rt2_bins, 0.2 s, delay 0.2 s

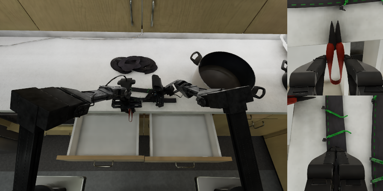R 468 -26 18, -2 74 -67, 100 1 -2, 0. L 386 62 26, -1 -14 -99, -1 -99 14, 23. Camera 97 -4 766, 46 -1 -89, 1 -100 1

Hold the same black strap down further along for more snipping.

0 127 127 132 124 128 129 194 129 148 129 129 128 126 175
